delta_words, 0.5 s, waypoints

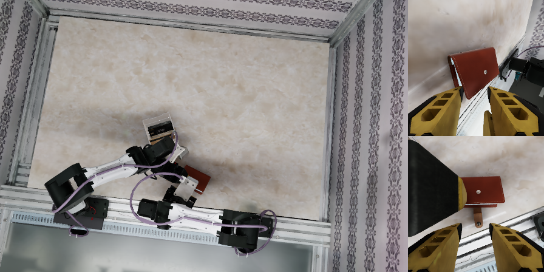R -75 1379 36, 19 91 36, 88 0 -47, 44. L -86 1399 99, 61 72 -33, 63 -70 -35, 38. Camera 1451, 0 98 18, 100 0 0

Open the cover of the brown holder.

R right 2 up 8 near 5 tipnear 3 cw 1 tipleft 1 open 1 L right 3 up 7 tipleft 1 close 1
